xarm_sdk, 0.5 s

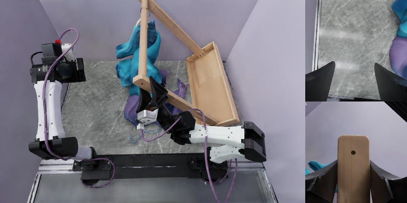R 196 17 453, 59 58 56, 0 -69 72, 49. L 325 348 333, 68 6 -73, 10 -100 0, 71. Camera -186 3 956, 52 -2 -86, -2 -100 1
right.set_servo_cartesian([196.3, 17.2, 452.5, 52.2, -23.9, 152.3])
right.set_gripper_position(478)
left.set_servo_cartesian([325.0, 348.4, 332.6, 179.8, -43.4, 5.6])
left.set_gripper_position(698)

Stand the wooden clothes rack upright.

right.set_servo_cartesian([193.0, -25.9, 479.0, 48.8, -24.8, 156.6])
right.set_gripper_position(62)
left.set_servo_cartesian([325.0, 348.3, 332.6, 179.8, -43.4, 5.6])
left.set_gripper_position(701)
